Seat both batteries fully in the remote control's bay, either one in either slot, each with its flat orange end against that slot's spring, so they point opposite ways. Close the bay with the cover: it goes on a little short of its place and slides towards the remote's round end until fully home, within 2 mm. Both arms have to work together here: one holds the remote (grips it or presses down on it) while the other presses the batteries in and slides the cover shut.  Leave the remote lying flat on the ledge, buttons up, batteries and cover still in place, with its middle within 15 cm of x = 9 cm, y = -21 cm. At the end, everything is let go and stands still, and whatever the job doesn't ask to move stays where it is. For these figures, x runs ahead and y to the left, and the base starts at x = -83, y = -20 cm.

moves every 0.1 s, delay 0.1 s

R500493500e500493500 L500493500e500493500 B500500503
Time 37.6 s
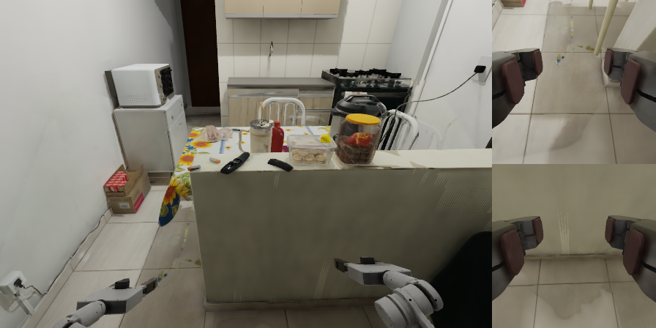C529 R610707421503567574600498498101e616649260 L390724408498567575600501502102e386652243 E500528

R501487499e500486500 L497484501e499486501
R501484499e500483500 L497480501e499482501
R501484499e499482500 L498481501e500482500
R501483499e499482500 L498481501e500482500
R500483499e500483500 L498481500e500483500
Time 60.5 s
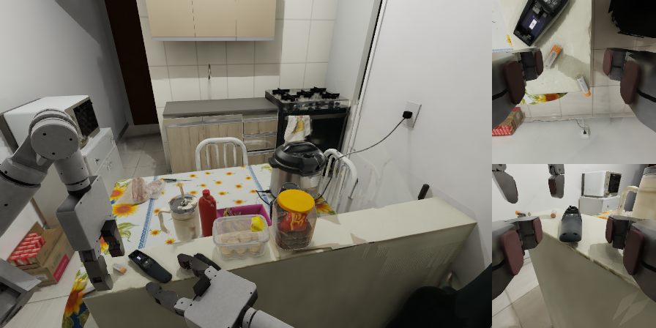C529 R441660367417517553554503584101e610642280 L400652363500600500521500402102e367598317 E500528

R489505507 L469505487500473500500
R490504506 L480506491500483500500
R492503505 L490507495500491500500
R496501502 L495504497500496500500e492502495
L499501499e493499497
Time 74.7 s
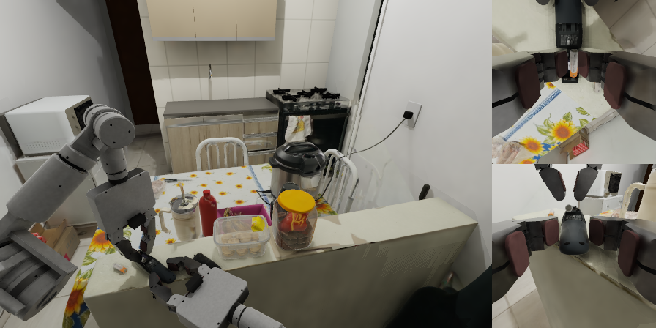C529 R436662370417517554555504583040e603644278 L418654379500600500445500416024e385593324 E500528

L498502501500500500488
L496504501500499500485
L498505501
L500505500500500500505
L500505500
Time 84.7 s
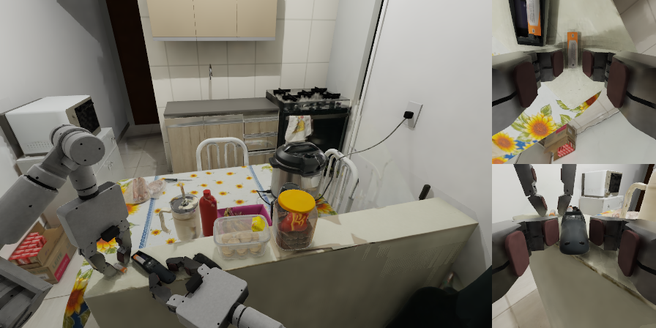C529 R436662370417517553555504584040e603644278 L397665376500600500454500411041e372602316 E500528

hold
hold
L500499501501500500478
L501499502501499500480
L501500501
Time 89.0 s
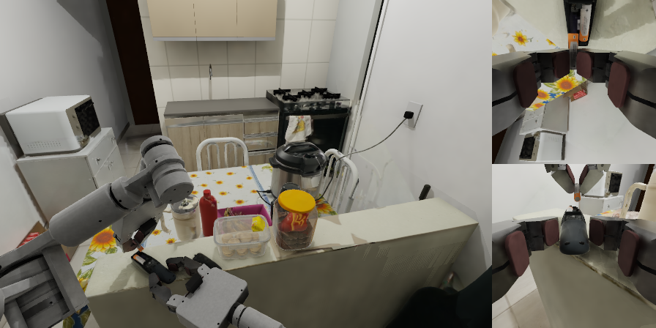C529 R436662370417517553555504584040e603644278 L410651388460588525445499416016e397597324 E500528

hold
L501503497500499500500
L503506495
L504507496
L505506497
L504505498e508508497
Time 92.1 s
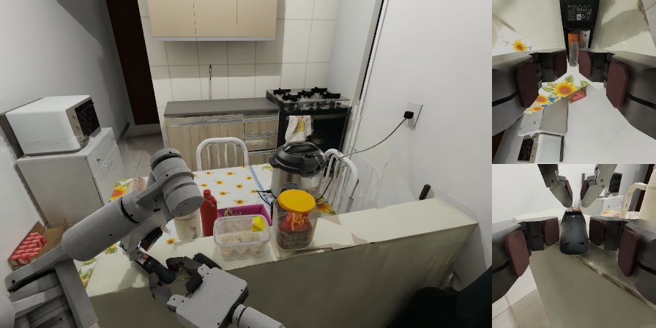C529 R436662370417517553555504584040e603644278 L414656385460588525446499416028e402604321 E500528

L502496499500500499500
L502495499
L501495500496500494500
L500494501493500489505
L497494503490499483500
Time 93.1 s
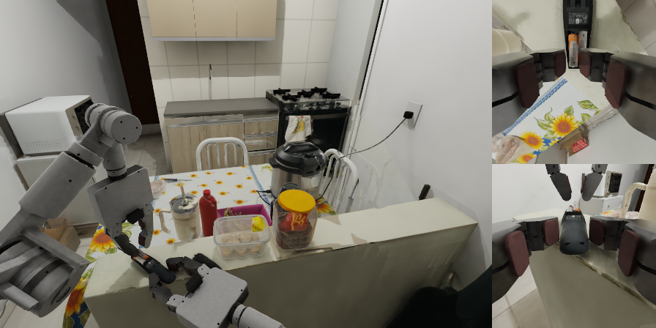C529 R435662370417517553555504584040e603644278 L412654385499600501446500416030e390593324 E500528

hold
L500500500500500500505
L500500500500500500505
hold
hold
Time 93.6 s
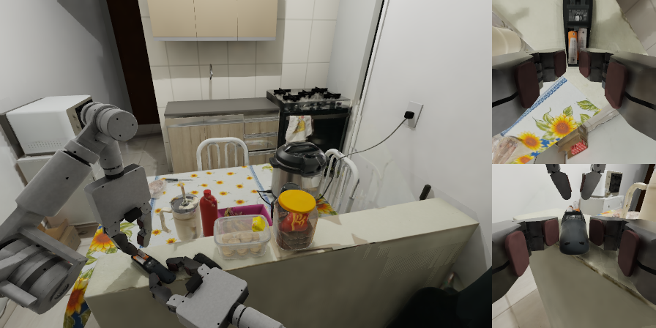C528 R435664368417517553555504584040e602646277 L411656384500600500447500415027e388594322 E500528

hold
L502501499499501500487
L505502498499501500484
L503503500
L499504501500500500505
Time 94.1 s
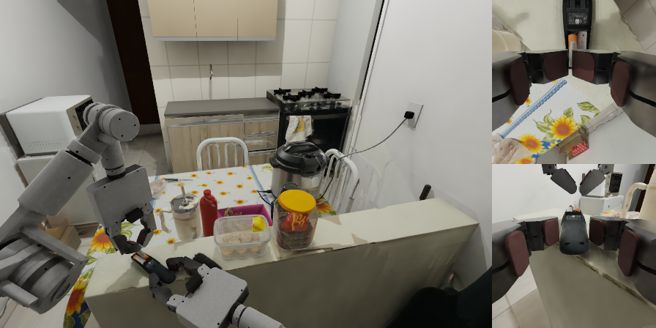C528 R435664368417517553555504584040e602646277 L412656384500600500446500416009e389594323 E500528

L498505500
L499506500
L500507500
L501507500500500500505
L502505499
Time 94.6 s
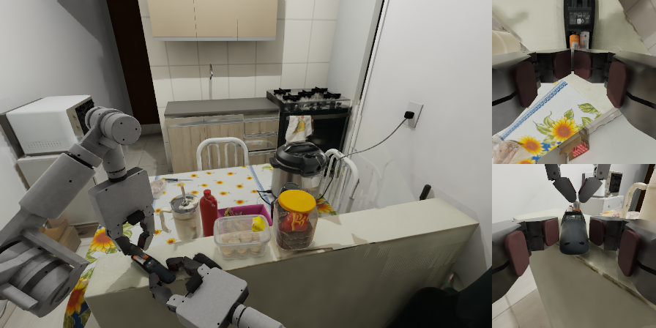C528 R435664368417517553555504584040e602646277 L413659384501600500446500416012e389595322 E500528

L503504499
L502504499
L501504499
L501504499
L501503499e505505498
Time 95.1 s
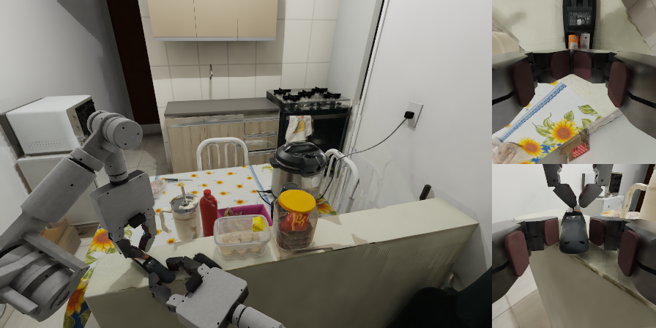C528 R435663368417517553555504584040e602646277 L413661383500600500446500416010e389597321 E500528

L500503499e504505498
L500503500
L499502500
L499501500500500501505
hold
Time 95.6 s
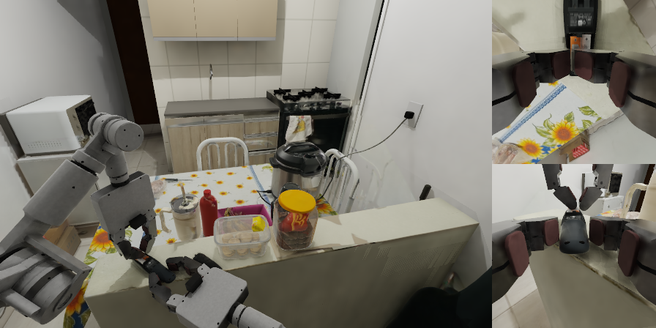C528 R435663368417517553555504584040e602646277 L414662383500600500446500416010e390598321 E500528

hold
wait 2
L500495500
L500490500
L501483500
L501479500
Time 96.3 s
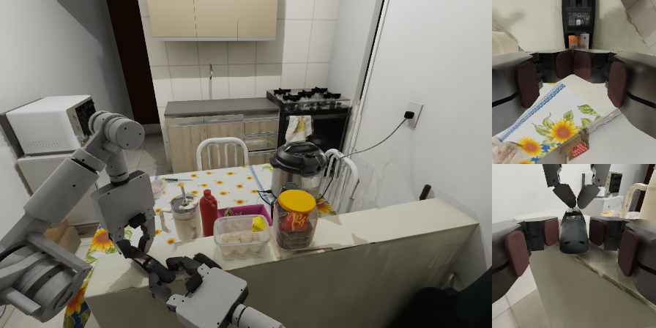C528 R435663368417517553555504584040e602646277 L413660383499600500446499416010e390597322 E500528

L501487501
L500496501501500499505
L500499500500500499505
hold
hold
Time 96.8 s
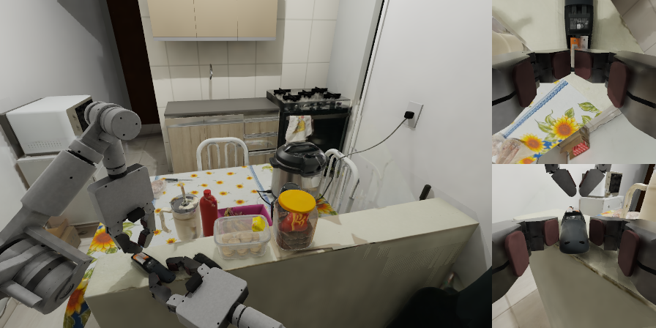C528 R435663368417517553555504584040e602646277 L414656383500600500445500416012e391594323 E500528

hold
hold
hold
hold
hold
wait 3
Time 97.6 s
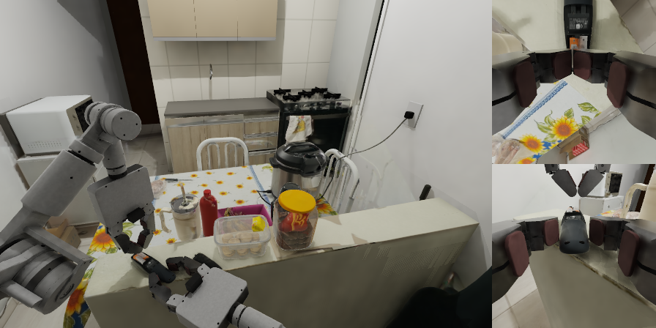C528 R435663368417517553555504584040e602646277 L414656383500600500446500416010e391594323 E500528

L500500500500500500505
hold
hold
hold
hold
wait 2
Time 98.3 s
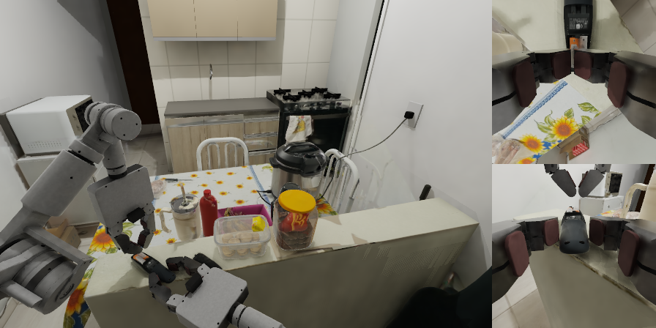C528 R435663368417517553555504584040e602646277 L414656383500600500446500416010e391594323 E500528

hold
hold
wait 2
L506496498500495500500
L512491496501490501500
R496498499 L520490495501485500500
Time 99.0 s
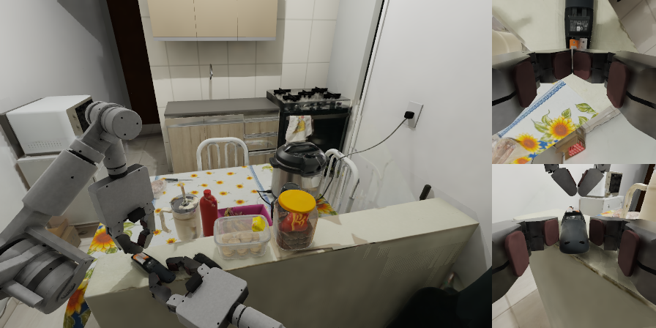C528 R435663368417517553555504584040e601645277 L415655382500600500450500413009e393594323 E500528

R492496499 L525491494500481500500
R488496497 L528494493500479500505
R484496496 L530496492500478500505
R481497495 L531499491500477499505
R479498495 L531501491500477499505
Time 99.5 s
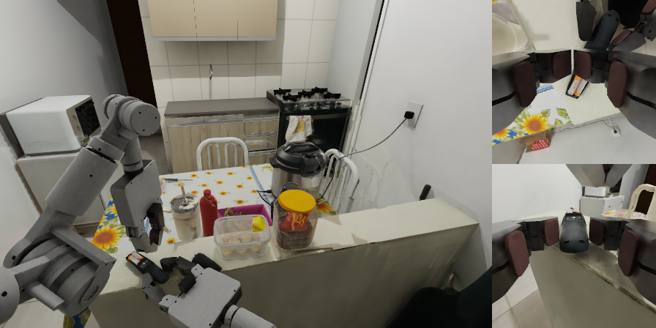C528 R429663367417517554555504583040e597644278 L428651379500600501489501401010e406594322 E500528

R478499495 L531502491500477500505e518501497
R478499495 L532501492500476500505e515500498
R479500495 L529501492500476500500
R480500495 L531501491500476500500
R484501496 L533502490500477500500
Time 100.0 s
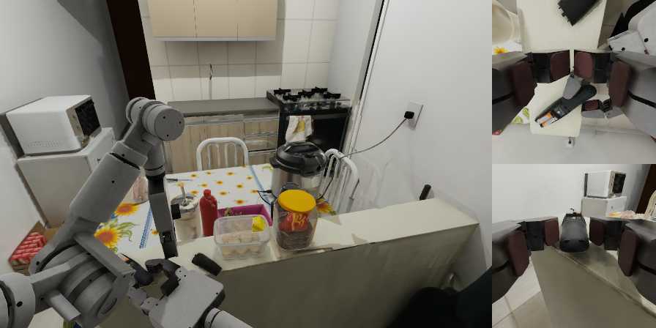C528 R418662365418517554555503583040e587643277 L445651375500600501535501406009e418595320 E500528

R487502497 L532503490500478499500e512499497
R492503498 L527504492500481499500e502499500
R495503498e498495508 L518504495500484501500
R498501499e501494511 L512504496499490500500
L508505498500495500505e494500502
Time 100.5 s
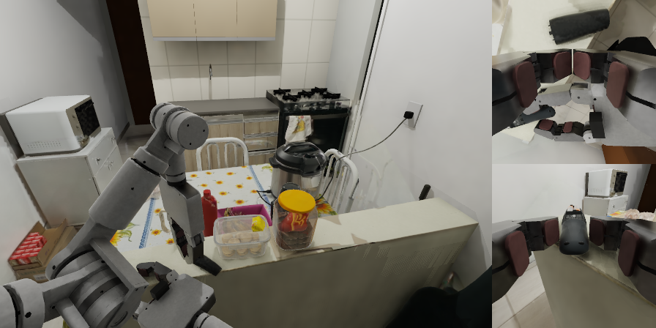C529 R414662365417517554555504583040e583641279 L459651372500600501567501426010e426594320 E500528

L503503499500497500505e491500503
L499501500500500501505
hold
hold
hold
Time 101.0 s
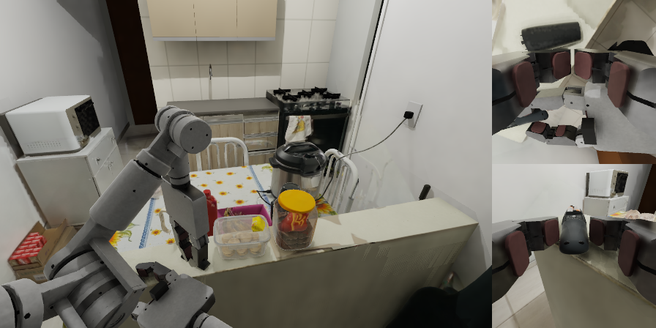C529 R414662365417517553555504584040e583640280 L460653372500600500570500428011e425594320 E500528

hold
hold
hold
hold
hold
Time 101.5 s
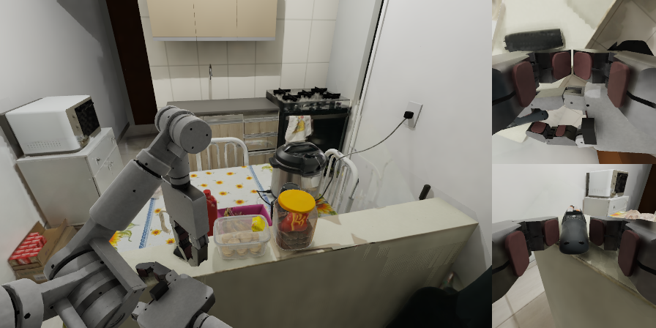C529 R414662365417517553555504584040e583640280 L460653372500600500570501428009e425595320 E500528

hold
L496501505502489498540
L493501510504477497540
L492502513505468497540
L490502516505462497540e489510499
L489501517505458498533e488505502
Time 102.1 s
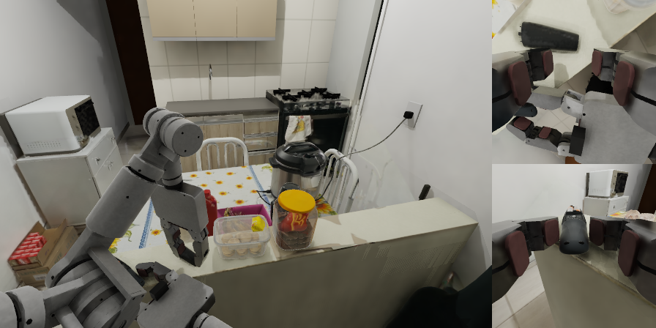C529 R414662365417517553555504584040e583640280 L458653377502600507592501461078e425598318 E500528

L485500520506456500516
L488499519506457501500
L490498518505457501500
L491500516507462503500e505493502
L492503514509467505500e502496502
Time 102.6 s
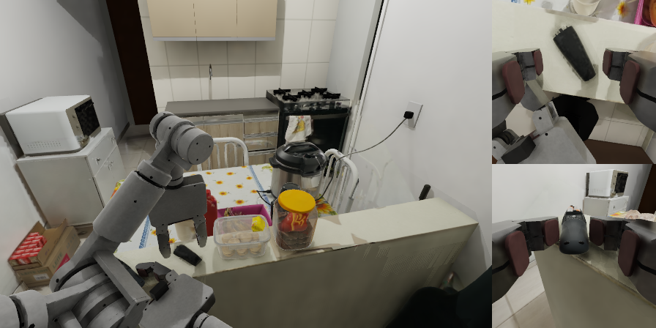C529 R414662365417517554555504584040e583640280 L451653387491598516590501543102e428600317 E500528

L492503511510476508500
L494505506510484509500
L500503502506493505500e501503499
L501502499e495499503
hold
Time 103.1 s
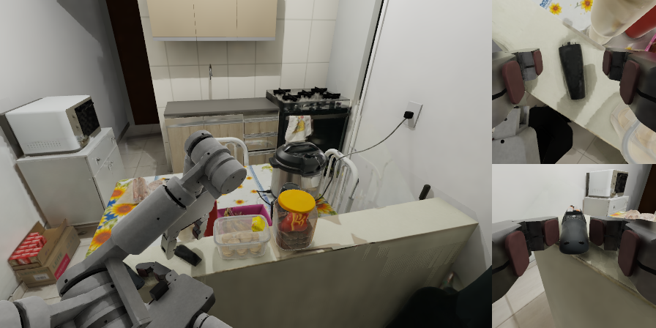C529 R414662365417517554555504584040e583640280 L448655391474593525571501570102e430601316 E500528

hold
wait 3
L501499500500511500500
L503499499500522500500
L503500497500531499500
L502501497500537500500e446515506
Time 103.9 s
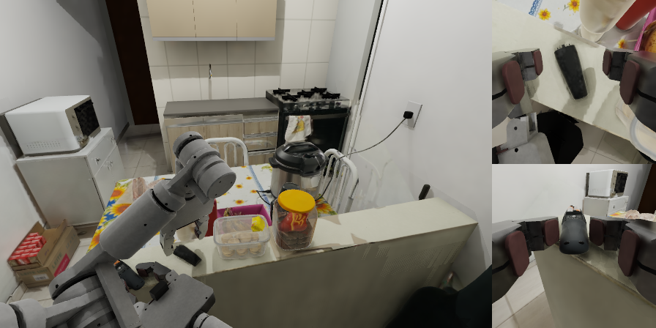C529 R414662365417517554555504584040e583640280 L450653391481593531586500551102e423604317 E500528

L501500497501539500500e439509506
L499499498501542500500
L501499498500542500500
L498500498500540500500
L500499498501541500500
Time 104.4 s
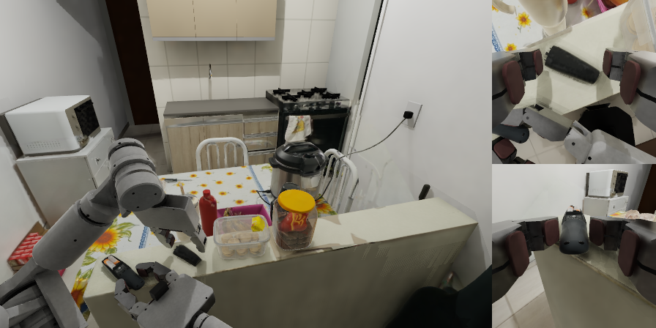C529 R414662365417517553555504584040e583640280 L452654389509593535597501474102e395609318 E500528

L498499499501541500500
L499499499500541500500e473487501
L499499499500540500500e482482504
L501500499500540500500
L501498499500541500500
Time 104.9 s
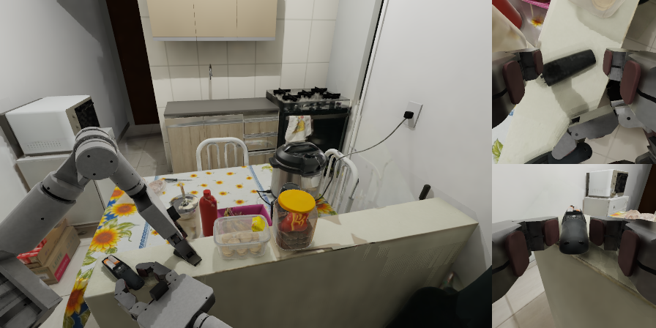C529 R413662365417517553555504584040e583640280 L454655387532593517546501411102e380602319 E500528

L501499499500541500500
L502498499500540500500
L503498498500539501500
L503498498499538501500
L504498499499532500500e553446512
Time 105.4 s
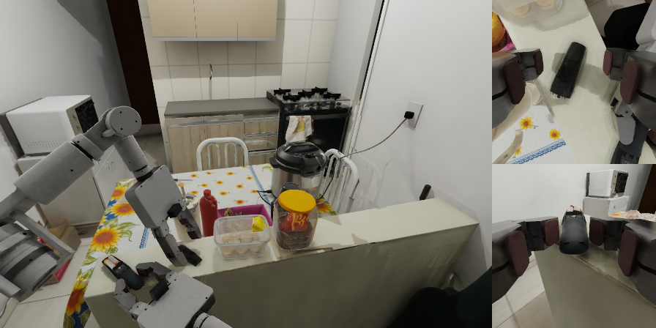C529 R414662365417517554555504584040e583640280 L454655386534593490468502405102e386581327 E500528

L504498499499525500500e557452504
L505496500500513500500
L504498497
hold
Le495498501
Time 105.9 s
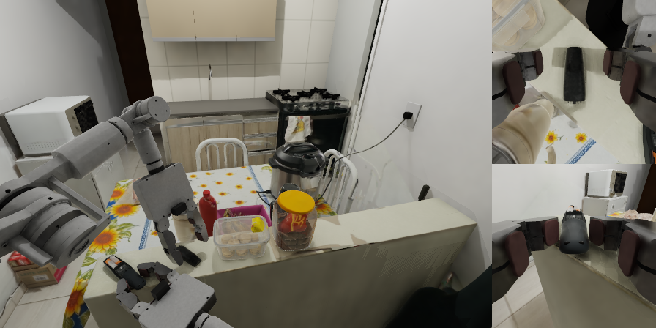C529 R414663365417517554555503583040e583640279 L456655386530594481442502419102e405565329 E500528

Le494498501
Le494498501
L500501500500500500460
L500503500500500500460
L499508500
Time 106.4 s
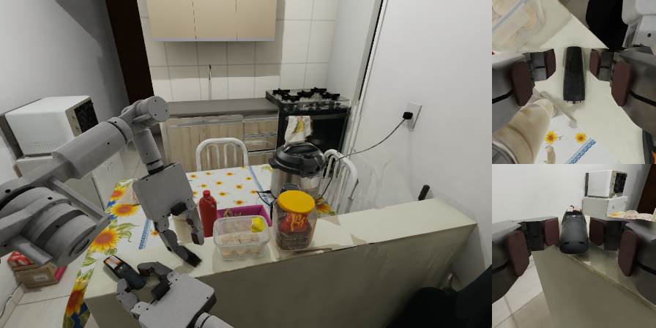C529 R414663365417517554555503583040e583640279 L456655386530594481442502419058e405566329 E500528

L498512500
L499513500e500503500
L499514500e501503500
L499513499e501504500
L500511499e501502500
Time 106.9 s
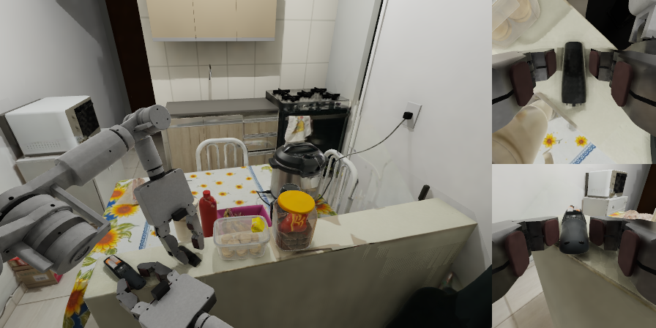C529 R414663365417517554555503583040e583640279 L455661386530594481441502419061e405569329 E500528

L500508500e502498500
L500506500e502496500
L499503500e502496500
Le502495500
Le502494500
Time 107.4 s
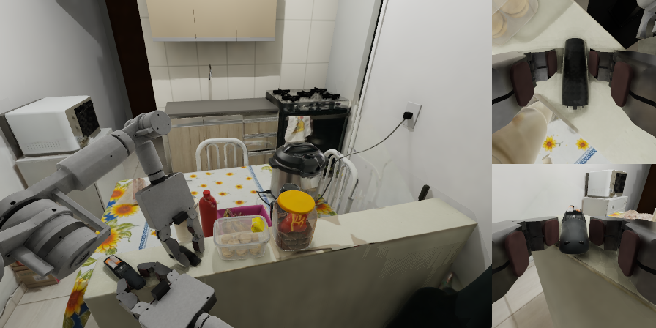C529 R414663365417517554555503583040e583641279 L456664386530594481441502419058e404572329 E500528

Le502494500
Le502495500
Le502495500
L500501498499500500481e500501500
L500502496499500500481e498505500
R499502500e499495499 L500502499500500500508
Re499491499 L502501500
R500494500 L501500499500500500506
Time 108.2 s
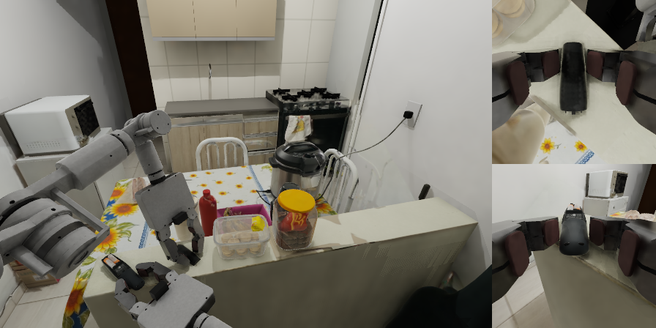C529 R414664369417517554555504584040e583642283 L456665389530593480441502419038e405573333 E500528

R500496500 L500502500500500501505
L500502500
R501502501 L499502500e498505500
L499502500e497507500
R499501499e499495499 L499503501
